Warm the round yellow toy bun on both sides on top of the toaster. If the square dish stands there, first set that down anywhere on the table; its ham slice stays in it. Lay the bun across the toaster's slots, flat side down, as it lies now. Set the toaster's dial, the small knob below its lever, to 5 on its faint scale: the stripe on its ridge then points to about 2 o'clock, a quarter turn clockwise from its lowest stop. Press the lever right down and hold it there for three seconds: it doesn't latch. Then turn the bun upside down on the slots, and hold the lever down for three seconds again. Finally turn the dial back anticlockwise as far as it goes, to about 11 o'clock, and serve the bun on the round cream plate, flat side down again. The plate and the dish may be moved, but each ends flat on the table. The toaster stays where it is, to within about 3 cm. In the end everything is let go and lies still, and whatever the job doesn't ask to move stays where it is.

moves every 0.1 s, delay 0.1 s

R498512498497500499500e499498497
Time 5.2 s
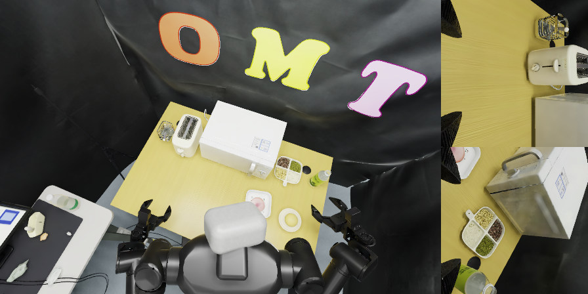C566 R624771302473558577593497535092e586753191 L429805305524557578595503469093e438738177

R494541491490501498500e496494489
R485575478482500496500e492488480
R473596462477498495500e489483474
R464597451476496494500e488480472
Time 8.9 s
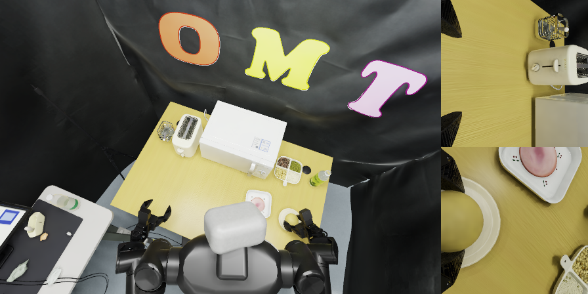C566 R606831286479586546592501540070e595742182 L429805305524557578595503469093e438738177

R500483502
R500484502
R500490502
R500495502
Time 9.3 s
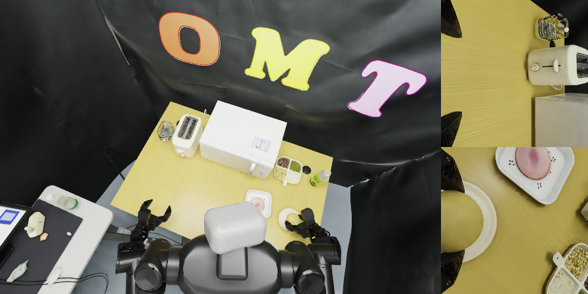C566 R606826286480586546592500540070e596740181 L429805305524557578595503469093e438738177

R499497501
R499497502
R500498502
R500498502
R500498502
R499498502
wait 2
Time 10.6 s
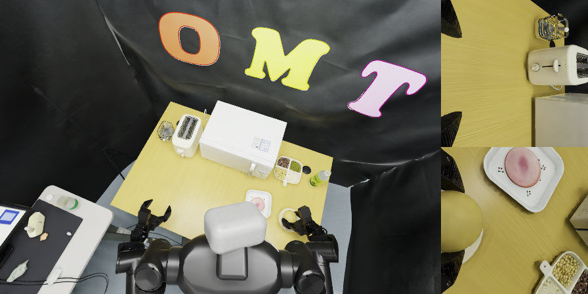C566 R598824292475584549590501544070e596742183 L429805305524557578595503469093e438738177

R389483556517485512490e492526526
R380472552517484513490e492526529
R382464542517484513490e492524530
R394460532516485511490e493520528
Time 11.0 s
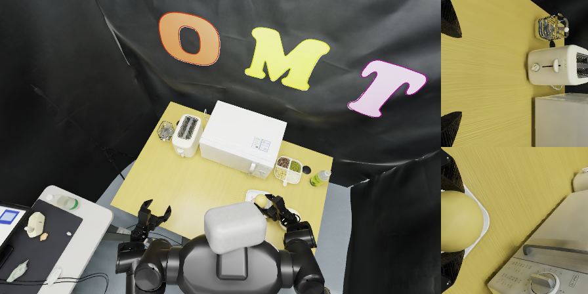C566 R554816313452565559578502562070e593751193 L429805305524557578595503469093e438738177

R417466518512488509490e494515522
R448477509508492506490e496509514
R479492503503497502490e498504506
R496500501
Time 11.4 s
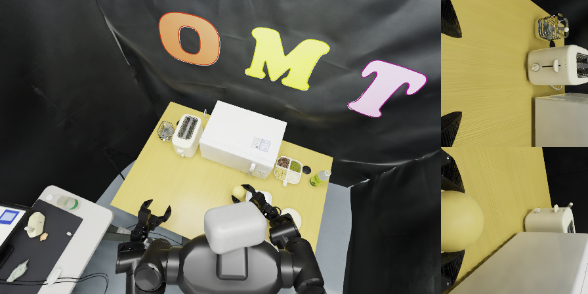C566 R526804320437550559568500573070e592756200 L429805305524557578595503469093e438738177

hold
hold
hold
L501501502501500501500e500501501
L505505507503501503500e501504503
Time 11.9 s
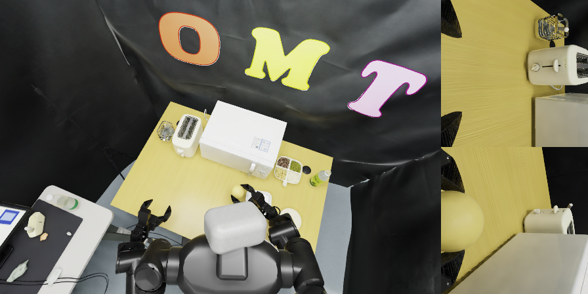C566 R526804320437550559568500573070e591757201 L429805305524557579595503469093e438739177

L512511513505502505500e502508506
L523514519508504507500e503512509
L538515522511507508500e503515512
L555513523513510508500e504516514
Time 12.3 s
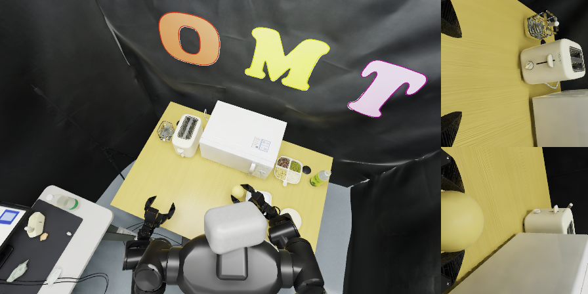C566 R526804320437550559568500573070e591757201 L437809313522550584592518465093e439742180

L572510520515513508500e505517515
L589503515517516506500e505517516
L603498505517519504500e505517516
L610491494518521501500e505515516
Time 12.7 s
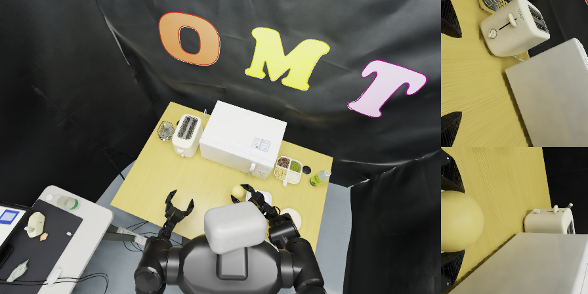C566 R526804320437550559568500573070e591757201 L464810319533535588582536455093e440748185

L611485482517521498500e505514515
L602484472515520497500e504511513
L587483467513518496500e503509511
L565487470509515496500e502507509
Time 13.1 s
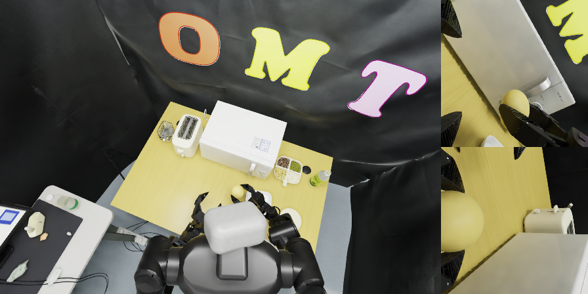C566 R526804320437550559568500573070e591757201 L506803311557513581568548445093e442753190

L538493480505509497500e501504506
L515497492502503499500e500502503
L504500498
hold
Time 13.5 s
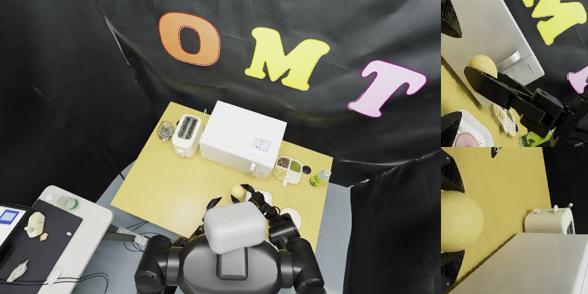C566 R526804320437550559568500573070e591757201 L519801304566506575563550441093e443754193

hold
hold
L510501511
L520502522
L521500523e499514523
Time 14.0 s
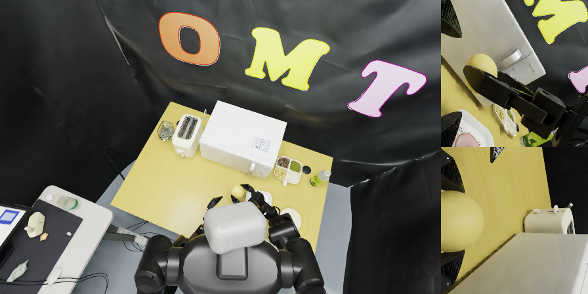C566 R526804320437550559568500573070e591757201 L522801307566506575563550441093e443756194

L518500520e492513524
L518501515
L517500514
L511501510e492507517
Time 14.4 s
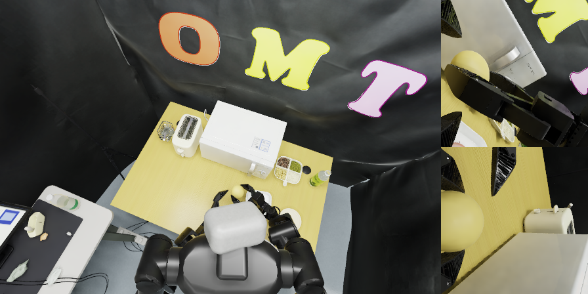C566 R526804320437550559568500573070e591757201 L528801315565506575563550441093e444760202

L508501508e486506518
L509501505
L509499506
L506501506e494504513
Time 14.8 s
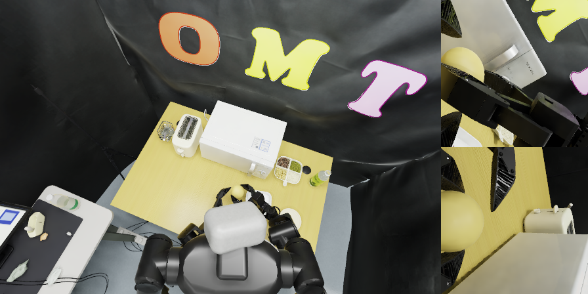C566 R526804320437550559568500573070e591757201 L532802318566506575563550441093e441763208

L505501506e490504515
L506501504
L506500504
L504501504
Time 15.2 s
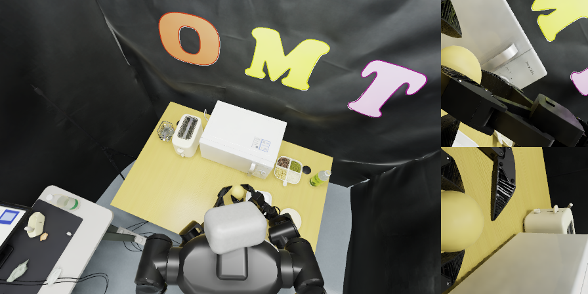C566 R526804320437550559568500573070e591757201 L534802320566506575563550441093e440764212

L503501502500501500460e495502508
L502501501500501500460e494501507
L501501500500500500460
L500501500500500500460
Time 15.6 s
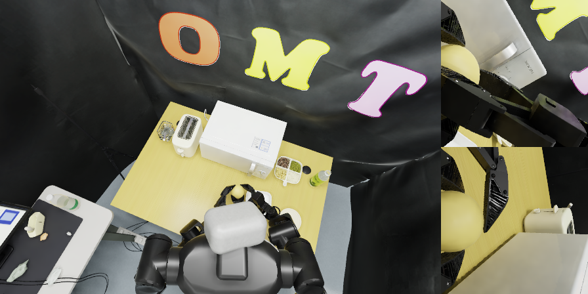C566 R526804321437550560569500573070e591757201 L534802321566506575563550441072e439764214

L500501500500500500460
L500501500500500500460
L500501500500500500460
hold
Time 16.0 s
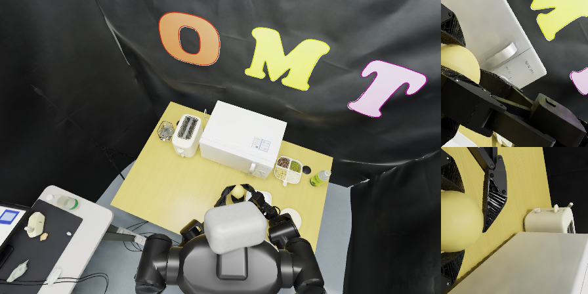C566 R526804321437550560569500573070e591757201 L534802321566506575563550441070e439764214

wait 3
R499500499500500500524
R499500499500500500524
R499500499500500500521
R501500501500500500511
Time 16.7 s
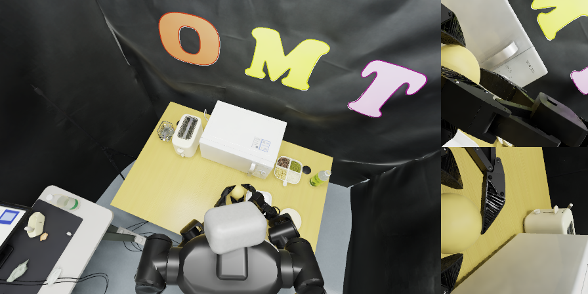C566 R525804320437550559568500573086e591757201 L534802321566506575563550440070e439764214

R502500501 L500498501
R502500502
R502500501
hold
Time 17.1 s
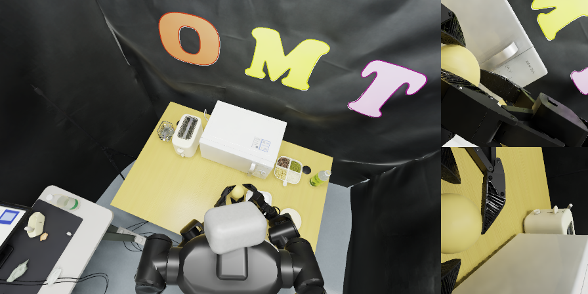C566 R526804320437550559568500573093e591757201 L534802321566506575563550441070e439764215

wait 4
L490507509
L480514517
L480514516
L478508515498498500490
L474503517497497497490
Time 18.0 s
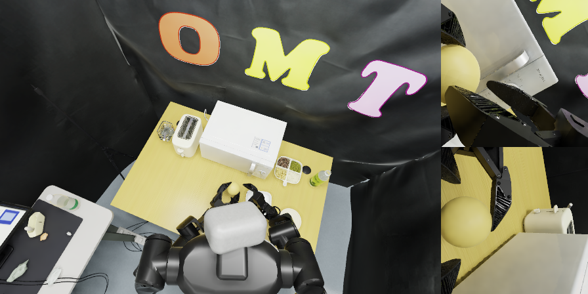C566 R526804320437550559568500573093e591757201 L528805327566506575564549441070e437765219

L475502516498497498490e486498510
L474499515498496498490e485497507
L472494514497495496490
L468490516496494495490
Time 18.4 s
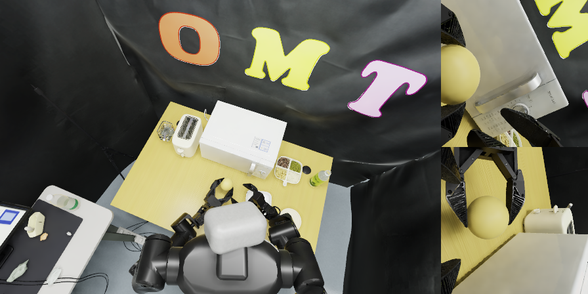C566 R526804320437550559568500573093e591757201 L518805333562506579569543442070e432764221

L479495509498497498490
L479494509498497498490
L474493512496495496490
L467490516496494495490
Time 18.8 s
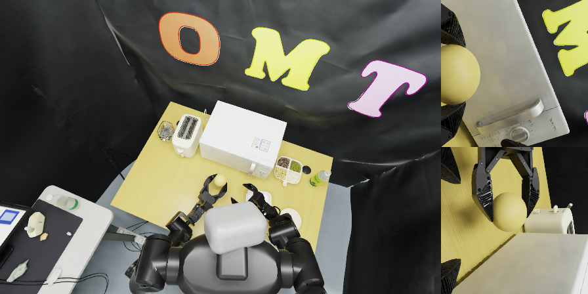C566 R526804320437550559568500573093e591757201 L508802338557506582575537445070e430763220

L479493509498496497490
L478494510498496498490
L473493512496495496490
L466490516496494495490
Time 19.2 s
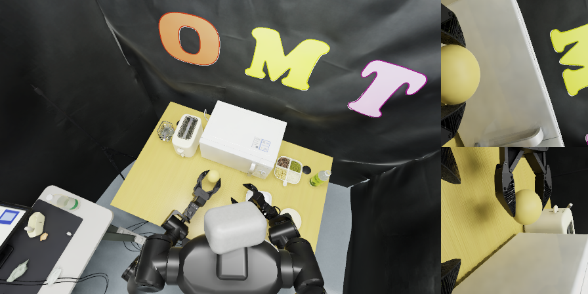C566 R526804320437550559568500573093e591757201 L498798344552507585581530449070e427762218

L478493510498496497490
L478493510497496498490
L473493512496495496490
L467488516497494495490
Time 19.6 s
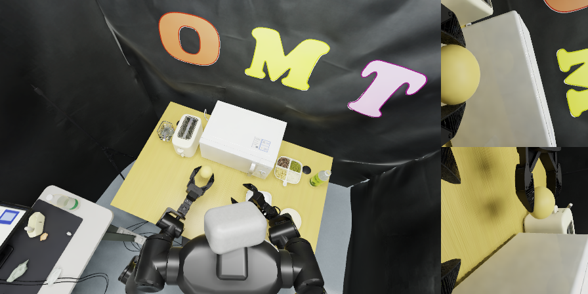C566 R526804320437550559568500573093e591757201 L488795349546509588586522453070e425761218

L478494510498496497490
L478493510497496498490
L473493513496495496490
L467487516497494496490
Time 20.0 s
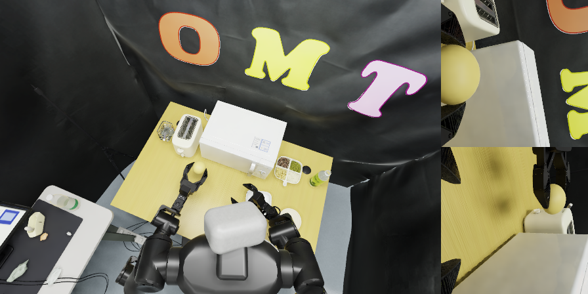C566 R526804320437550559568500573093e591757201 L476791355540510591590514459070e423760218

L478493511498496497490
L479491511498497497490
L474492515496496496490
L467487519497494496490
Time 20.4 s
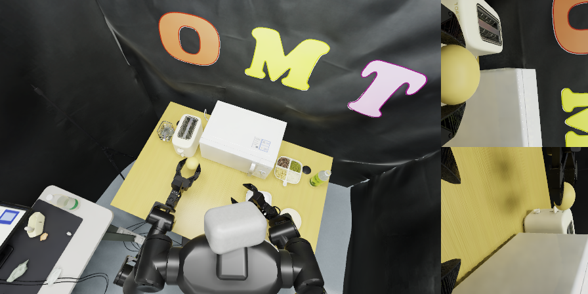C566 R526804320437550559568500573093e591757201 L468789359536513593593507463070e422759218

L479491512499496498490e502501503
L485494517499497499490e504504509
L485495526497497497490
L483492529498497497490
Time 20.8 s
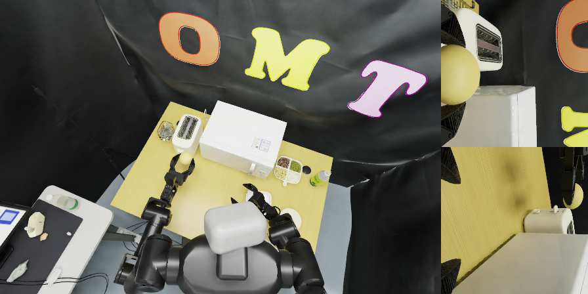C566 R526804320437550559568500573093e591757201 L459786368531515594595501469070e422760223

L489495531
L496500534
L499500538
L500500524
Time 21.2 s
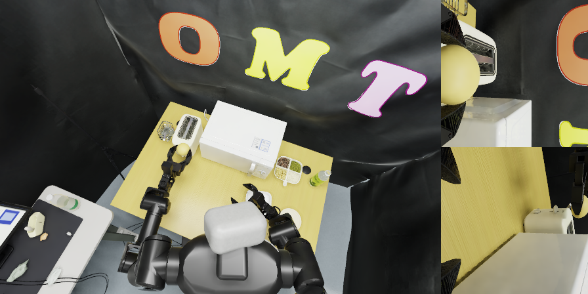C566 R526804320437550559568500573093e591757201 L456785379529515594595500470070e423762232

L501501524
L502503530
L502501537
L501500525
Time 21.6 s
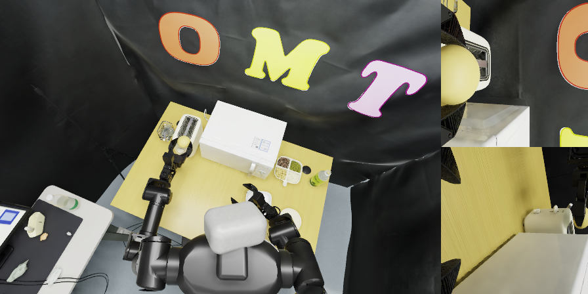C566 R526804320437550559568500573093e591757201 L456785390529515594595500470070e425763243

L501501525
L502503531
L502502536
L502501523
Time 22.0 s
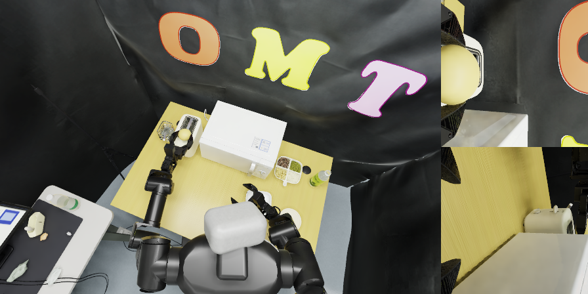C566 R526804320437550559568500573093e591757201 L457785402529515594595500470070e429762255

L501505518
L502509517
L502509517
L502507514
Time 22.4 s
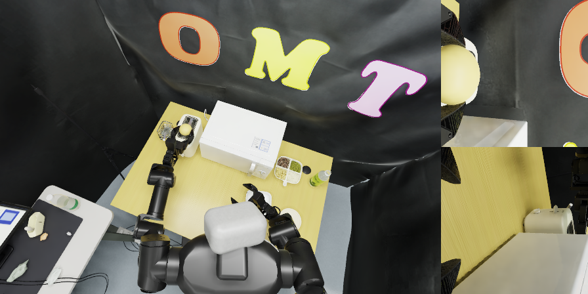C566 R526804320437550559568500573093e591757201 L457787410529515594595500470070e432760263

L501505509
L502506505
L502508504
L502509503
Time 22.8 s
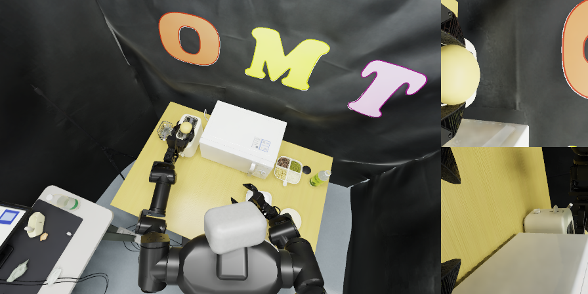C566 R526804320437550559568500573093e591757201 L458789413529515594596500470070e434758268

L501508503e497496506
L501507503e497496506
L500508502
L500506501
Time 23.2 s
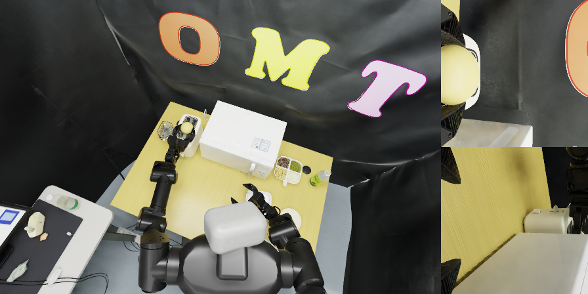C566 R526804320437550559568500573093e591757201 L458791415529515594596500470070e434757270

L501504500
L501504499499500500524
L501504499499500500524
L500504499500500500522
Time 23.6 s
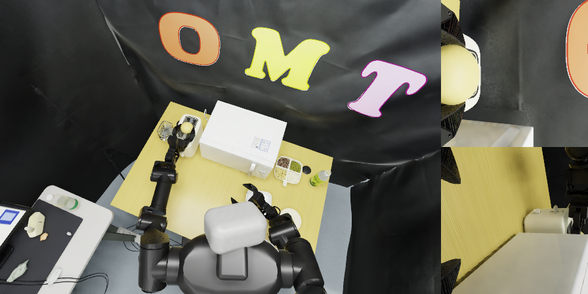C566 R526804320437550559568500573093e591757201 L458792415529515594596500470081e435757271

L500502499500499500512
hold
hold
hold
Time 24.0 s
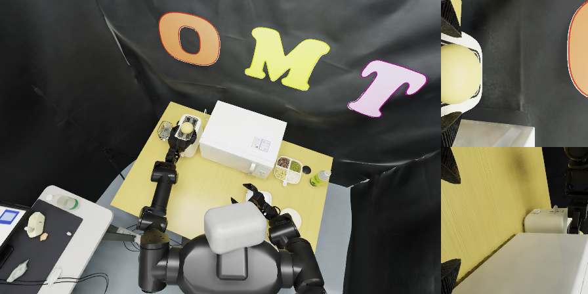C566 R526804320437550559568500573093e591757201 L458793415529515595596500471093e435758270

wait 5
L495497486
L491495472499500501500
L487495464
L491494476
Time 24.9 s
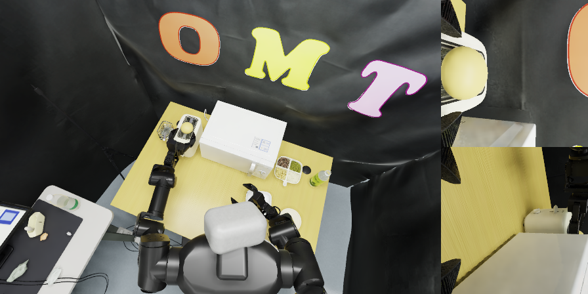C566 R526804320437550559568500573093e591757201 L456792408528516594596500471093e431759263

L491497476497501501490
L489498470495500501490
L486497465495500502491
L492498476497500502495
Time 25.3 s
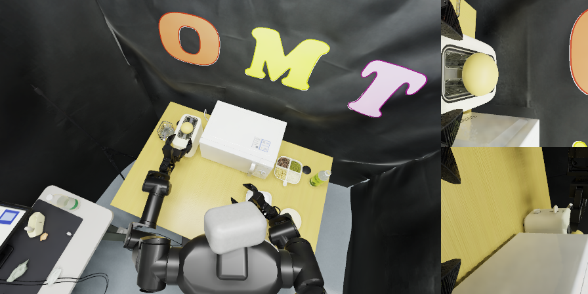C566 R526804320437550559568500573093e591757201 L452791395528522593596499471084e423760250

L490500477495500502484
L489502470492500502485
L486502465491500504488
L491500476494501503495
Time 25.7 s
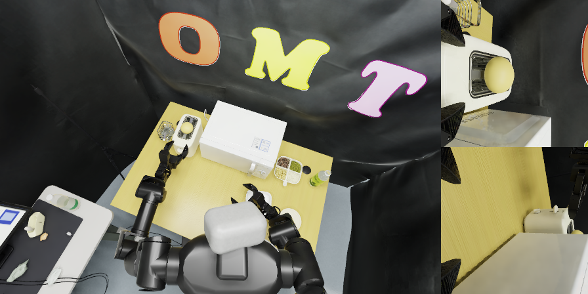C566 R526804320437550559568500573093e591757201 L449792385527531591596499471071e417758242

L491503477494501500485
L489508472491500499486
L490508476492500500489
L494511486493501494488
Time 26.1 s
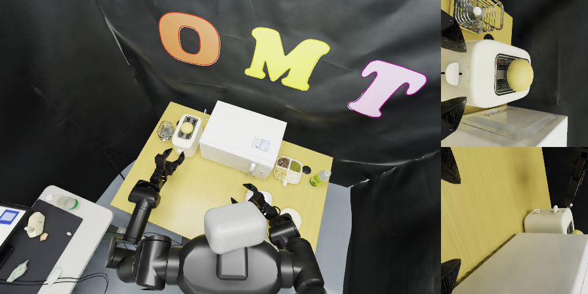C566 R526804320437550559568500573093e591757201 L445795375528541587596496471058e411756236

L496519490492501488491
L494528495491500485485
L497530499492500483489
L498528502493500482485
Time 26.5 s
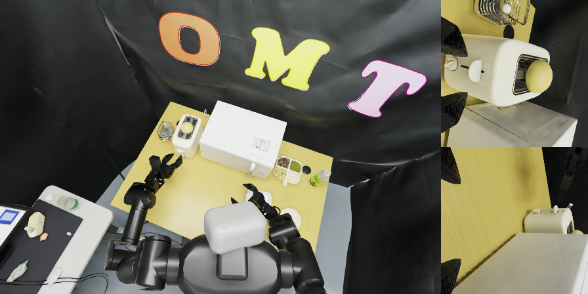C566 R526804320437550559568500573093e591757201 L445805371539545581592473471042e412756236

L498528503492500482489
L497528504492500483485
L498526504493500485489
L500519503496499490493
